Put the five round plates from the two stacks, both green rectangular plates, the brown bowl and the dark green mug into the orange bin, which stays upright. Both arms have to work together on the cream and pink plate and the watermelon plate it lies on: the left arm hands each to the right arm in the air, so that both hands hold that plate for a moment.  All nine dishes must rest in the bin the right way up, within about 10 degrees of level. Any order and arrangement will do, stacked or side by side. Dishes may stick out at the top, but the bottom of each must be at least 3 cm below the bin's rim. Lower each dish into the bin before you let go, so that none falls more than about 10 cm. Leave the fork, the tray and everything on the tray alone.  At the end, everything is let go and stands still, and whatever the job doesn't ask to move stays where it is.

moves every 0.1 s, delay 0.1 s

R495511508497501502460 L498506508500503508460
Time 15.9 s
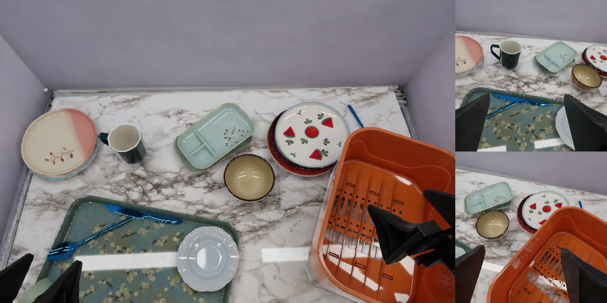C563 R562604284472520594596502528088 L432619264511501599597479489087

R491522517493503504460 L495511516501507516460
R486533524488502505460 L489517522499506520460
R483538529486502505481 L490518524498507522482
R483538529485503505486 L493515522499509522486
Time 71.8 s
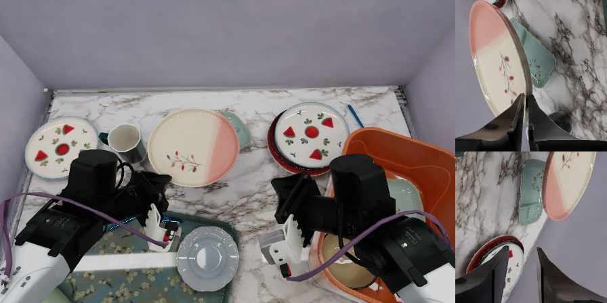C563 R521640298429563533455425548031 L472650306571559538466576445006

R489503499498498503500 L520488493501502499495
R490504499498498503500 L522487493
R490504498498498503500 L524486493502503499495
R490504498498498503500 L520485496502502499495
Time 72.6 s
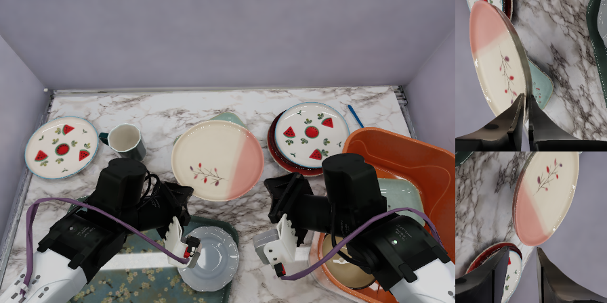C563 R518640298427561530456424548031 L481651301573560532462575445006

L513483503504500498495
L513483503504501498495
L511483504504500498495
L508483506504500498495
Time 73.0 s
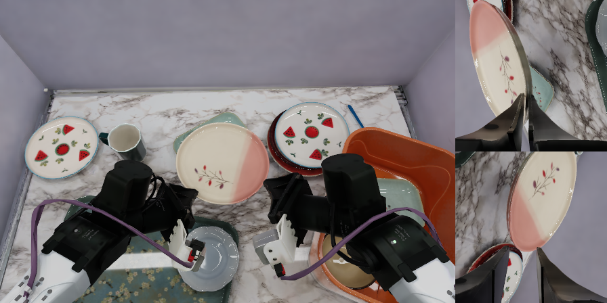C563 R518641298427561530456424548031 L484650299574560531462575446006

L506483507504499498495
L505483508504499499495
L505483508504499499495
L505484507504499499495
L505487506503499499495
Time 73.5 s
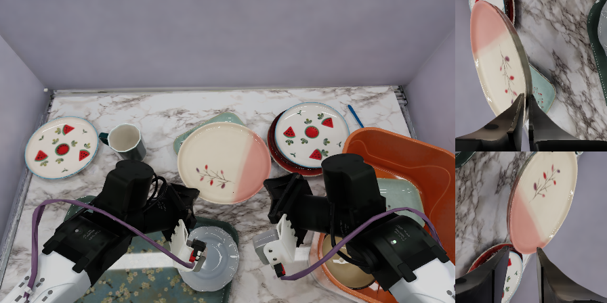C563 R518641298427561530456424548031 L485648301574559532462576448006

L503494503
hold
hold
L499502501
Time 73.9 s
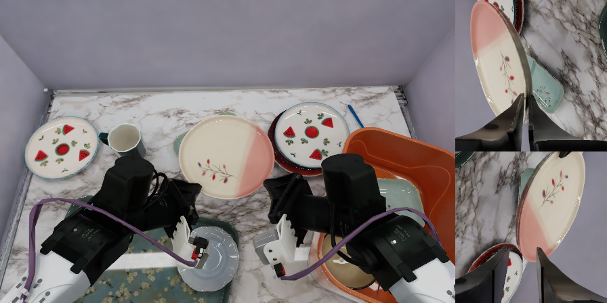C563 R518641298427561530456424548031 L485646301574558533463577448006

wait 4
R497501501499500502500
R494502502498500504500
R493505503497500505500
R491506504497501506500
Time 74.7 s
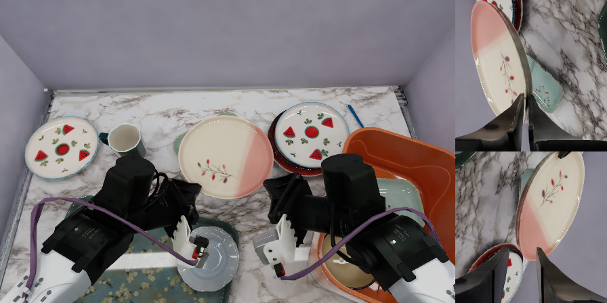C563 R517641298426561529457424549031 L485646301574558533463577448006

R490507507498501505500
R490506509499501504500
R488505511500500503500
R487505510
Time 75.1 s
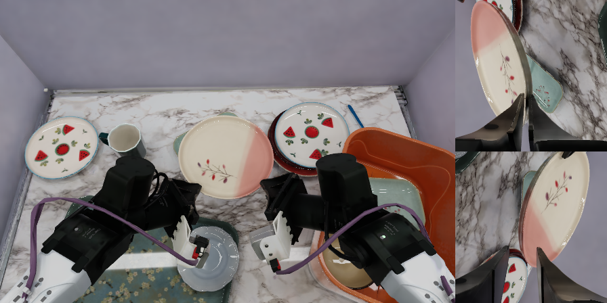C563 R516645300426561529459425552031 L485646301574558533463577448006

R489502507501499503500
R489500506501499503500
R490499506502500503500
R490499505
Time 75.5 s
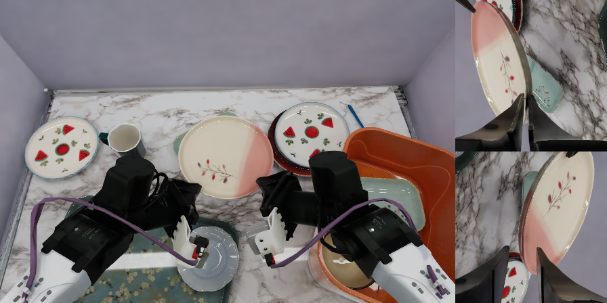C563 R515647302426560529459425552031 L485646301574558533463577448006

R490501504
R490503504500499502500
R492502503
R494502502
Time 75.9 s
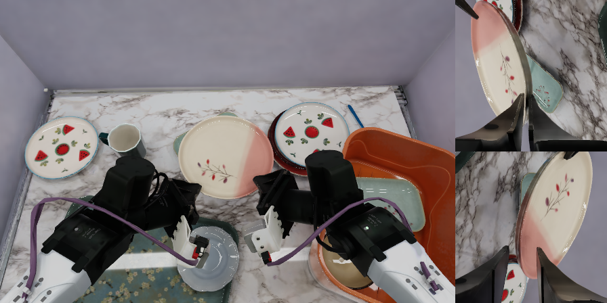C563 R513648303425560528459425552031 L485646301574558533463577448006

R494499501500500501494
R494497501501500502494
R494498501501500502484
R495498501501500502488
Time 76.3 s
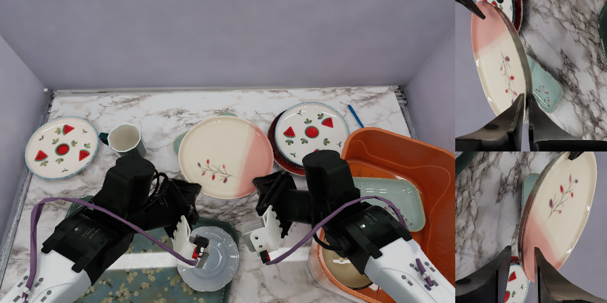C563 R513649303425560528459425552023 L485646301574558533463577448006

R496499500500500501484
R496499500500500501492
R496498500500500501489
R496498500501500501493
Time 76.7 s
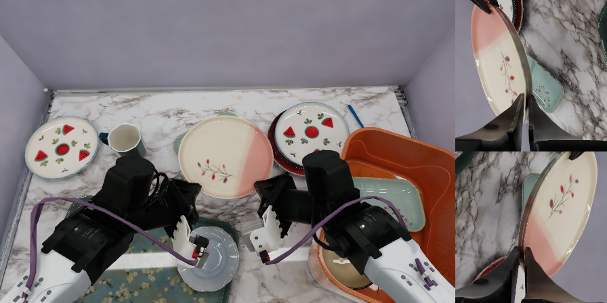C563 R513649303425560528459425553007 L485646301574558533463577448006

R495498500501499501494
R496498501501499501494
R496498501
R496498501
R496498500
R497498500
R497498500
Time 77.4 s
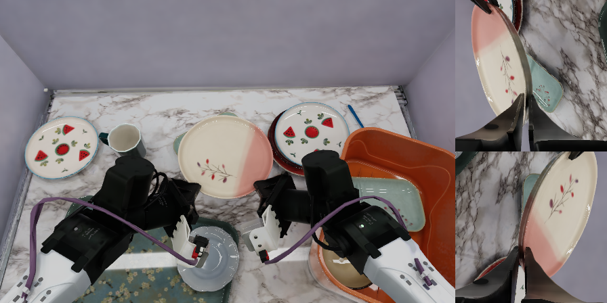C563 R513649303425560528460425553007 L485646301574558533463577448006

R497497500
R497498500
R498498500
R498498500
R498498500
R498498500
R498498500
R498498500
R498498500
R498498500
R498498500
R499498500
R499498500
R499498500
R499498499
R499498500
R499498500
R499498500
R499498500
R499498500
R499498500500500501525
R499498500500500501525
R499498500500500501523
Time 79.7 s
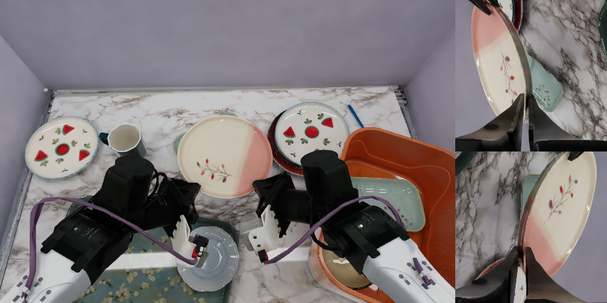C563 R509648302423558526460423550030 L485646301574558533463577448006

R509503503499504498500
R514505505498505497500 L498500502
R513505505498505497500 L498500502
R511505504498504497500 L498500502
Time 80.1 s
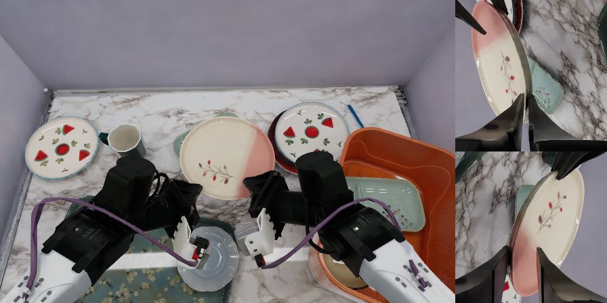C563 R509647302422557526460423549031 L486646301575558533463577448006

R510505503498504497500 L498500502
R507505501498503497500 L498500501
R504503500 L498500501
R502502500 L498500501
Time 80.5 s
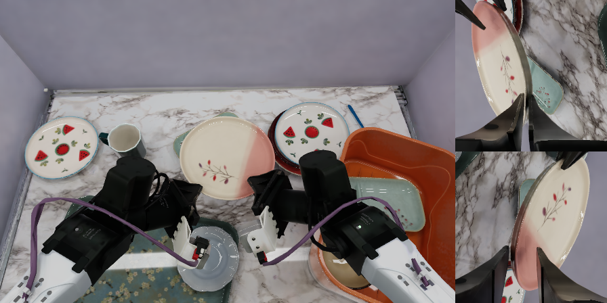C563 R511649302424559527460424551031 L486646301575558533463577448006

L498500501
L498500501
L498500501
L498500501
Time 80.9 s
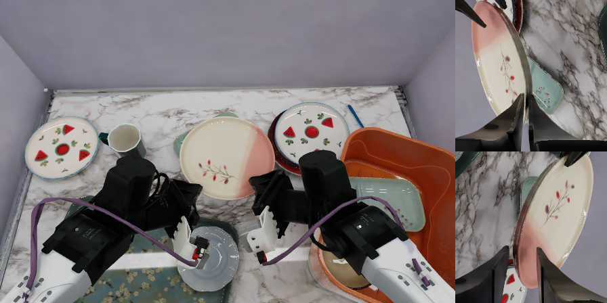C563 R511649303425560528459425552032 L486646301575558533463577448006

hold
R500497501503501504494
R500495503507503507494
R501497501505503506484
R502500498503502504488
R501496499502501503484
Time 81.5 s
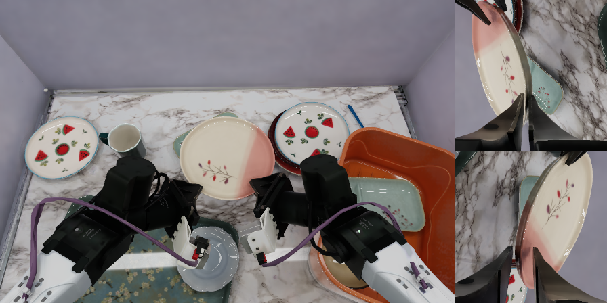C563 R511650303423557530462423551015 L486646301575558533463577448006

R501497499502501502492
R501496499502501502495
R501496499503501502500
R501496499503501502500
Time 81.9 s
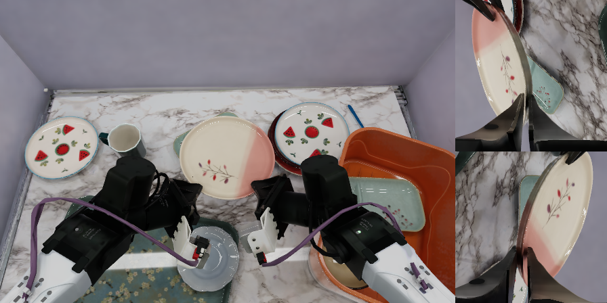C563 R512650303424557530462423551011 L486646301575558533463577448006

R501496499502500502500
R501496499502500502490
R501497499
R501497499
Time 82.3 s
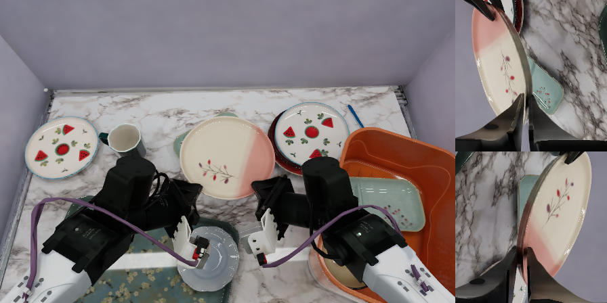C563 R512650303423556531464422551011 L486646301575558533463577448006

R500497500
R500498500
R499498500 L498501500
L498501500
R499498500 L498501500
R499498500 L498501500
L499501500
L499501500
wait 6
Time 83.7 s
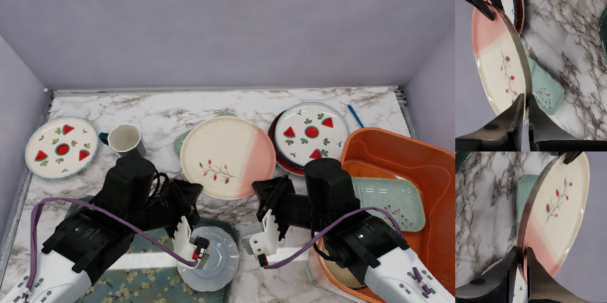C563 R512649302423555531464421550011 L486646301575557532463577449006

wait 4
L499501500500500500540
L499501500500500500540
L500503498499500500534
R496494503503499501491 L501511494495501500500
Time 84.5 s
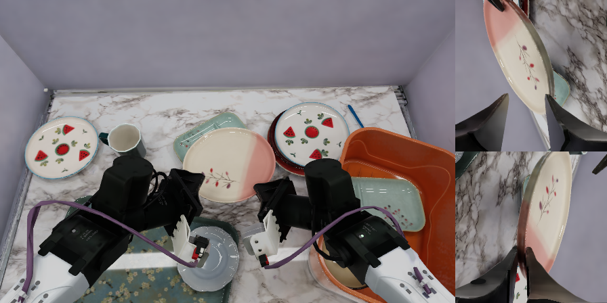C563 R513652301424559529463425555010 L486641303575554538464581455045

R494489507506499503491 L495516483490501502500
R494488508507499503491 L488515475488501503500
R495488508507499503491 L485508469488502503500
R496489508506500503491 L485505465489503502500
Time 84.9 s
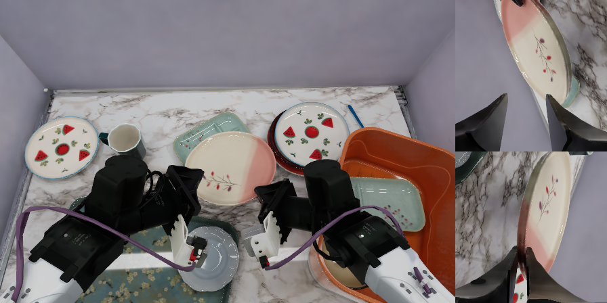C563 R513651301424558530463424554010 L485637301576553539464583457045

R497493504504499501491 L474516477488502502486
R498498500 L465529490488502503486
R499501498500498499491 L466538496486502503489
R510501498498500499491 L467546497484500503500
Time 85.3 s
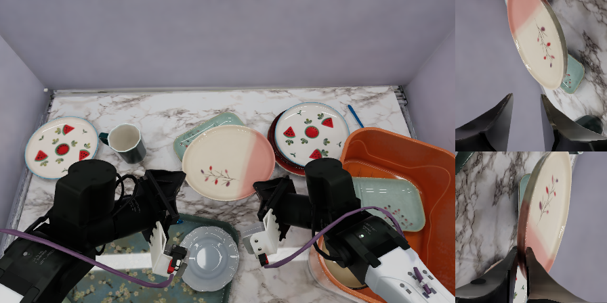C563 R513650302423556532465422551010 L474631301574551544464585461032

R520499498496501498491 L471549495483498502500
R527498496495501497491 L467553497482495501500
R526498495495501497491 L473553495481496501500
R531490492494503497491 L473554495481495500500
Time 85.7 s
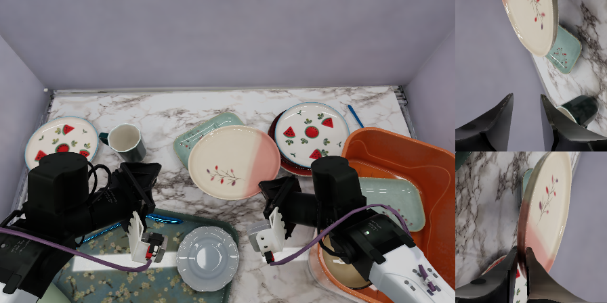C563 R519652304425558532464424555010 L463634305569553550465584458032

R533481489494504498491 L472553496482494499500
R539475488494506498491 L465558498481492499500
R532476489496505499491 L474555496481494499500
R532478486495506498491 L475553496482493498500
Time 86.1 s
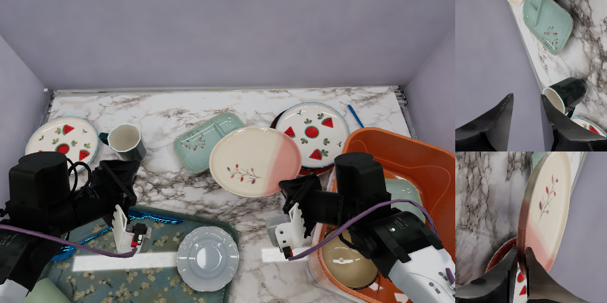C563 R529647304429561536468427560010 L452638309562555555468583453031

R532481482492506497491 L474552496482492497500
R538481479490508497491 L465555499482489497500
R531484482491507497491 L472553497483491497500
R532483479491508497491 L473554496482491497500
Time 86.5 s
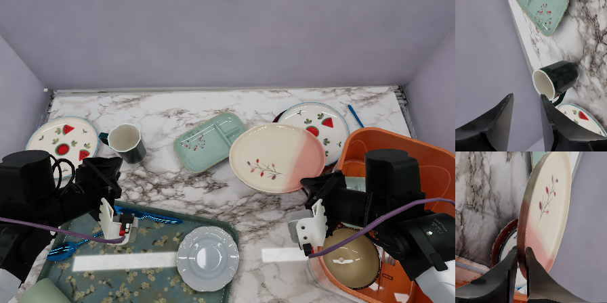C563 R539642302433563540472430565010 L442641312556556561473582449031

R531483476491508496491 L472555495482490497500
R537482473489510496491 L463556498482487497500
R531486476491509496491 L470553495483489496500
R533485474490510495491 L472555493483489496500
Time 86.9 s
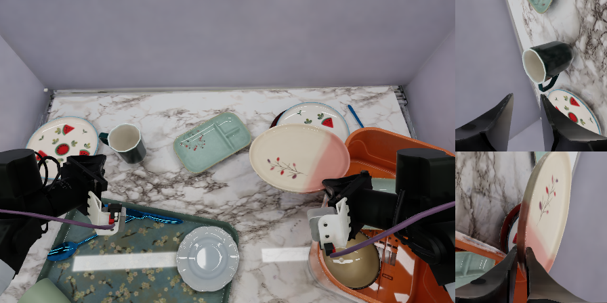C563 R548635299438566543477433570010 L431645315549558565478581445031

R532486471489510495491 L472555493483489495500
R537484467487512495491 L464557495482486494500
R530489471489509496491 L472555492482489494500
R531489469490509495491 L473555491483489493500
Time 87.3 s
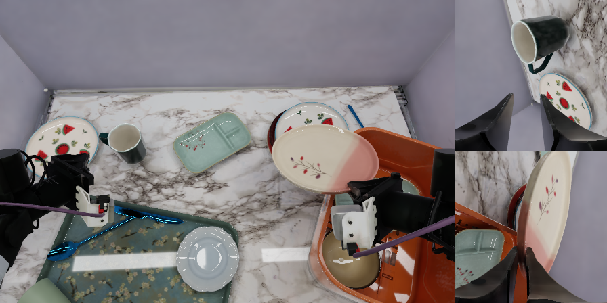C563 R557629295444569546483436575010 L420650318541560569483579441031

R530489467489509495491 L473554491484490493500
R535487464487510495491 L465557493484488492500
R542486467489512495491 L461562493483487492500
R544488469490511494491 L463562493484488492500
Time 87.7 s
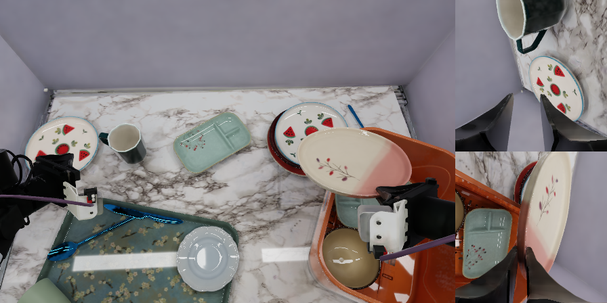C563 R567622291451572550489439578010 L409655320534561571489578438031

R542494471490510495491 L466559493485490492500
R540507478490510495491 L467557494487492492500
R539520486491510496491 L468556494488494492500
R537529493491510496491 L470552496489496492500
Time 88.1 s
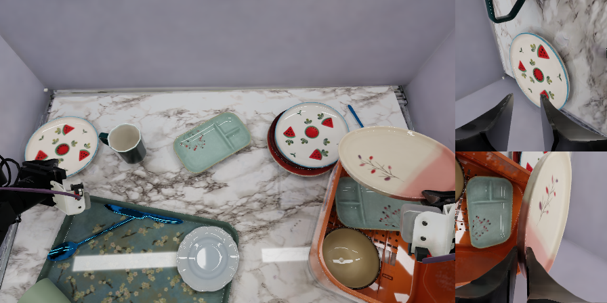C563 R581618288462573556496438578010 L396665321527565571496575434031

R530542498490509498491 L477547496490498492500
R524550501490508498491 L484544496491500491500
R518552504492507499491 L491542494491501490500
R512549501492505500491 L497541493491502490500
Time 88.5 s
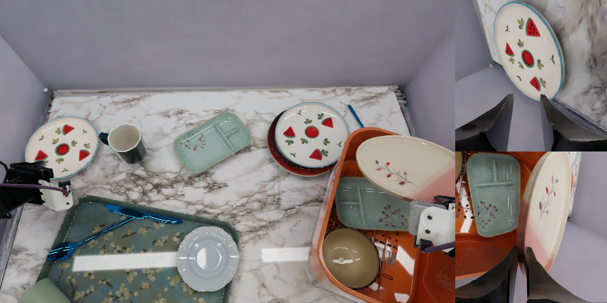C563 R589629289468577555501443582010 L385671324522566571498574432031

R509540498494503500491 L501539492492502489500
R506533496495503501491 L505537491492502489500
R504526494495502501491 L508535490492502488500
R502523492495502501491 L510533490492502488500
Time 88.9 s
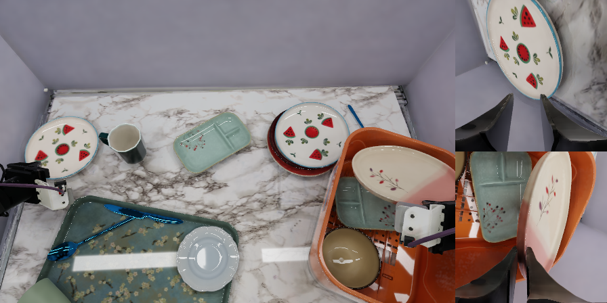C563 R591640291469578553502444583010 L381674325522567571498573432031

R500520489494501501491 L512532490492501488500
R499519488494501502491 L513532489491501488500
R499519486493501502491 L513533489491501488500
R499518486493501502491 L514534488491501488500
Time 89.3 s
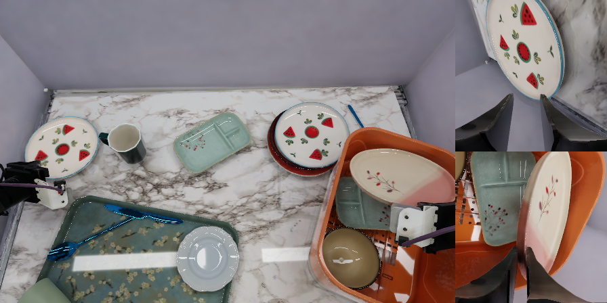C563 R591643291469579553503445583010 L381674326522566572497574433031

R498516486494501502491 L514534488491501488500
R497513485493501502491 L515535488490501488500
R497512484493501502491 L515538488490501488500
R497510485493501502491 L516538487490501487500
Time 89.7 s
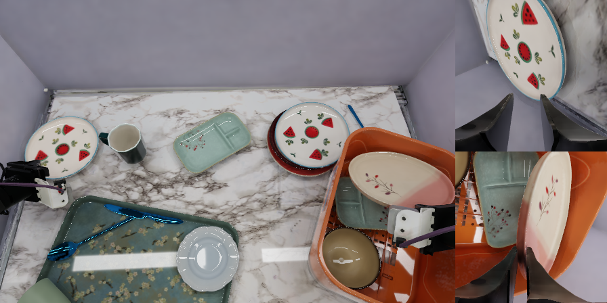C563 R591645291469579553503445584010 L381675326522566572497574433031

R497510485493501502491 L515535487490501488500
R497510485493501502491 L516533487490501488500
R497510485493501502491 L516532486490501488500
R497510485493501502491 L516532486490501488500
R497509485493501502491 L516532486490501488500
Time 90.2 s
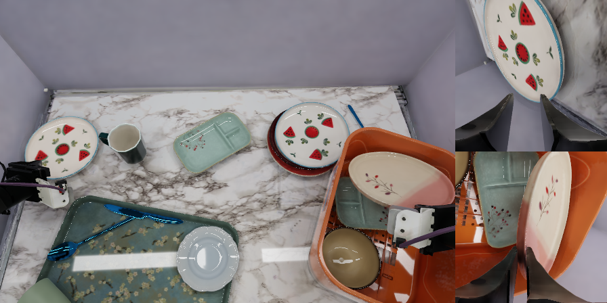C563 R591645290469579552503446584010 L381676327522566572498574432031

R497509486493501502491 L515530486491501488500
R498507489494501501491 L513522487492501490500
R499505493496501501491 L510514489495500493500
R500503496 L506508492496500496500
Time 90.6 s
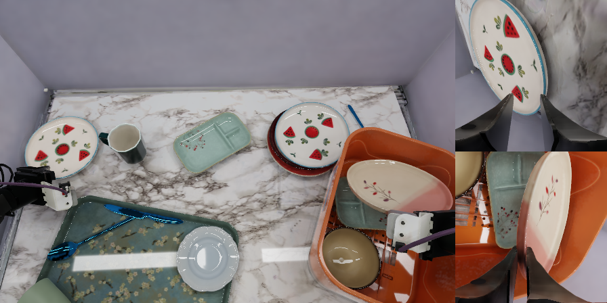C563 R590647287468581548504450587010 L384682325529568567503569428031

L503506494
L501503497
hold
hold
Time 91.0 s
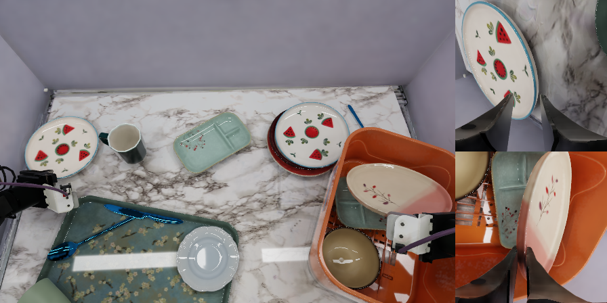C563 R590647286468582548505451587010 L385683323530569566505568426031

hold
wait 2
R501503507503501500491
R503507513505502499491
R504512515505502499491
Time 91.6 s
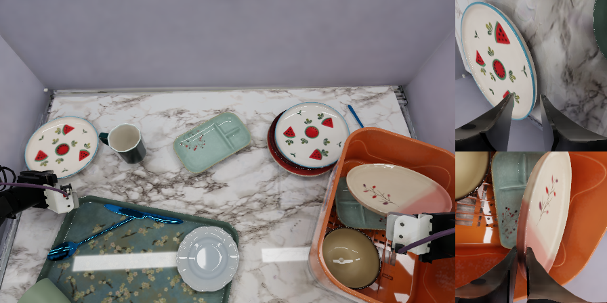C563 R590649286468582548505451587010 L385684323530569565505567426031

R504513516506502499491
R503512515505501499491
R502512514505500499491
R501513509504500499506
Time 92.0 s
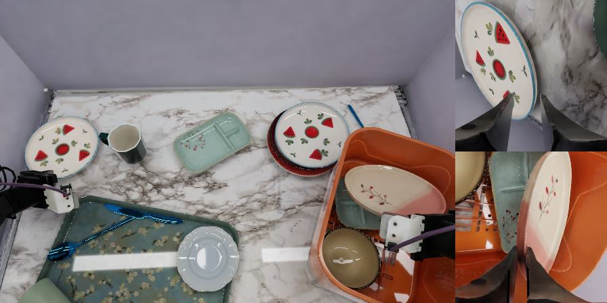C563 R591654288469581550507450586010 L385684323530569565505567426031

R502516505504500498500
R501518501504499499500
R500519498503499499500
R499522494
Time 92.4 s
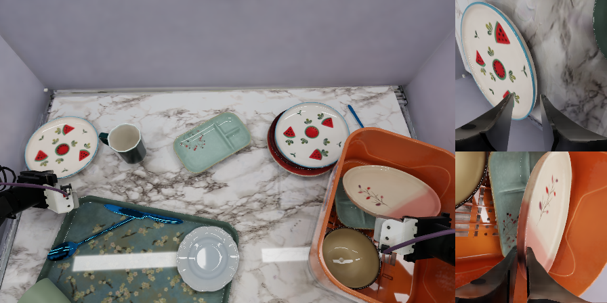C563 R591659288470579553506446584010 L385684323530569565505567426031

R499525492
R499528490
R498529488497499501500
R497530488497498501500
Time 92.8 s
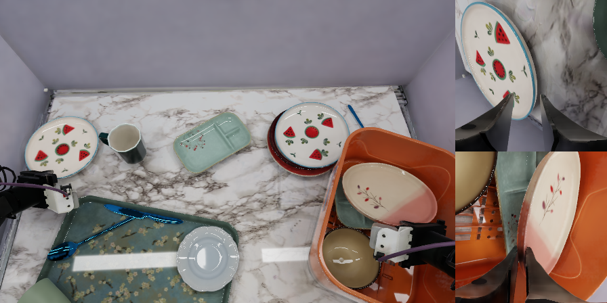C563 R592664287471578556506443582009 L385684323530569565505567426031

R496532485496499502500
R495536482494499503500
R495539480492499503500
R494532482491500504500
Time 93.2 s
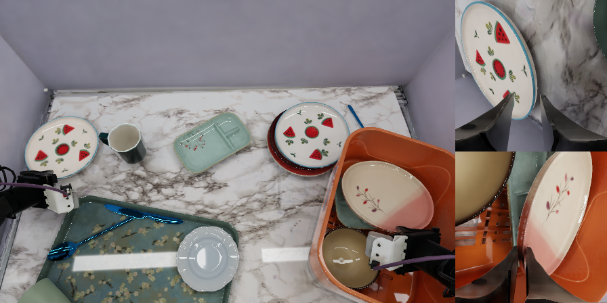C563 R592671284472577556505442582007 L385684323530569565505567426031

R494523486492500503500
R500500500500500500500
R500500500
R499503497
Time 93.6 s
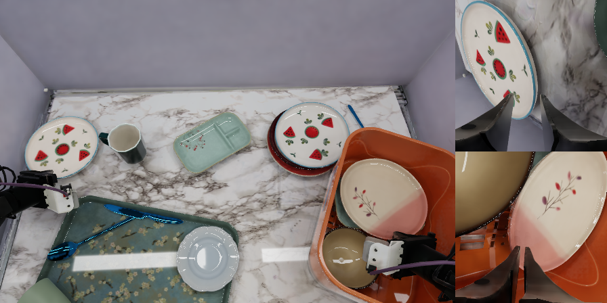C563 R593671284473576559504440580006 L384684323530569566504568426031

R497508495495500502500
R497511493494500503500
R497511493494500503500
R496512492493500503500
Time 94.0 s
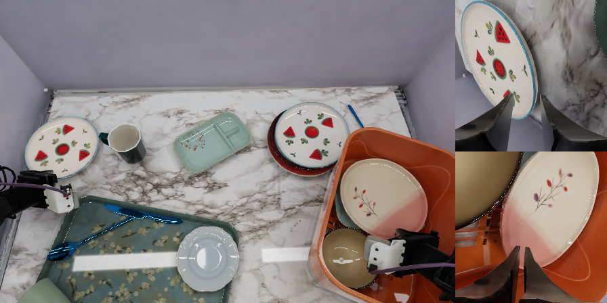C563 R593670285473575560504438579006 L384684323530569566504568426031

R496512491493500503500
R496512491493500503500
R496511492493500503500
R496509494495500503500
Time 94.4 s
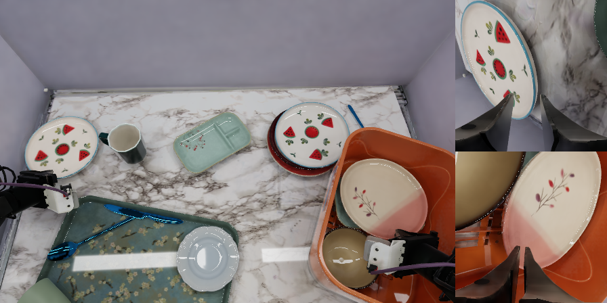C563 R593672284472577558504441581006 L384684323530569566504568426031

R497506496497500502500
R499501498
hold
hold
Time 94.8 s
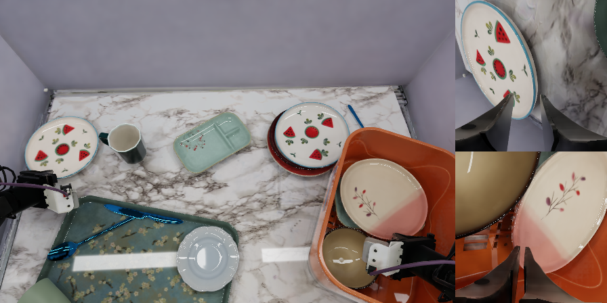C563 R592673283471578555505444582006 L384684323530569566504568426031

hold
hold
R499501499499500500517
R498502497499500501517
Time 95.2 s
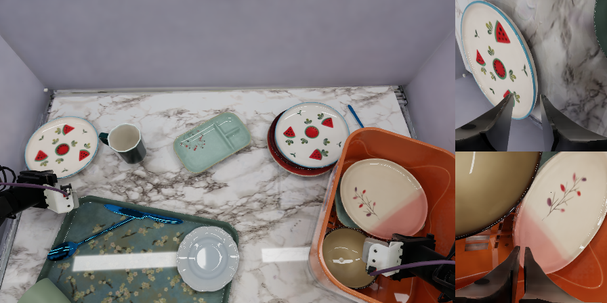C563 R592673283471578555505444582010 L384684323530569566504568426031

R497495491498499501513
R496488486497499501500
R499477487499500500500
R502468492503500498500
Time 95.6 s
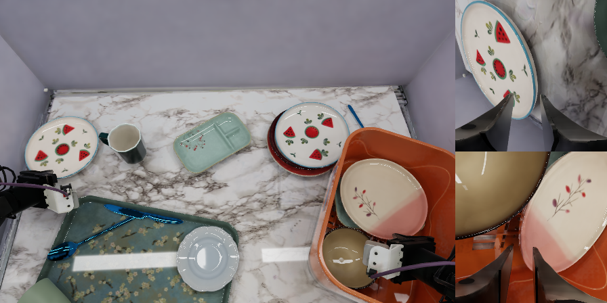C563 R591671280470579553506446584023 L384684323530569566504568426031

R502476495503500498500
R500488496
R499498496
R499500498
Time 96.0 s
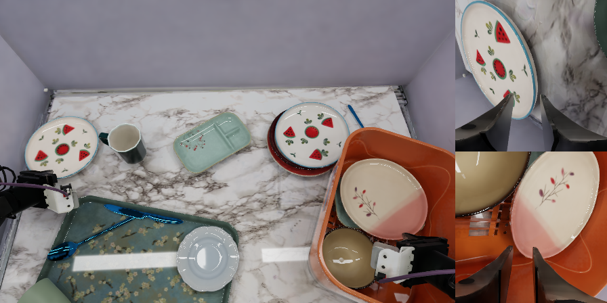C563 R592665279472578556505443582023 L384684323530569566504568426031

hold
hold
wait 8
R491491505498502500500
R481482511497503500500
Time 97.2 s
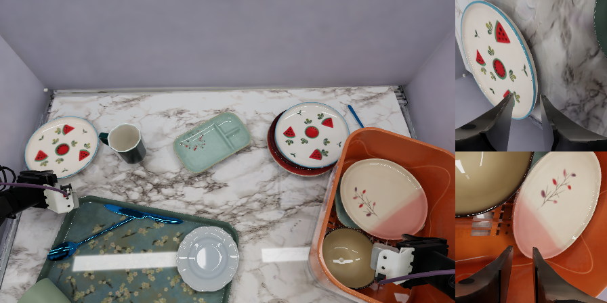C563 R592665279471578555505444582023 L384684323530569566504568426031

R469470519497501499500
R462466524497500499500
R460468526496499498500
R460472528496499497500
